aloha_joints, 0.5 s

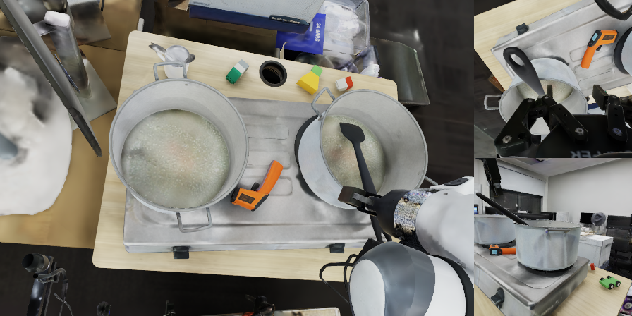R joints -2 -41 -20 -135 -12 111 8, 376 -183 387, 25 -7 -97, 38 92 3, 65. Camera 306 200 983, 24 -24 -94, -5 -97 23
[-0.028, -0.713, -0.348, -2.354, -0.209, 1.941, 0.138, 0.74]

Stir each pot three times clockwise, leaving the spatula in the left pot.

[-0.032, -0.692, -0.433, -2.276, -0.251, 1.944, -0.019, 0.74]
